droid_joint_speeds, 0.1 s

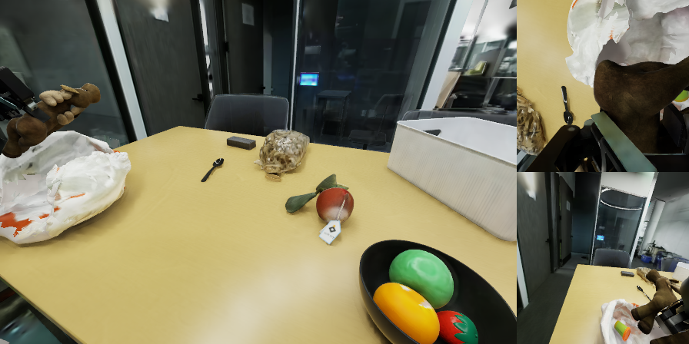R joints 6 -32 47 -141 -10 120 38, 324 284 227, 39 -30 -87, -18 90 -39, 56. Camera 139 -360 340, 78 41 -46, 46 -89 -2

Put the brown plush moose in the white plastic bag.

[-0.07, 0.01, 0.16, 0.04, 0.03, -0.02, 0.26, 0.82]
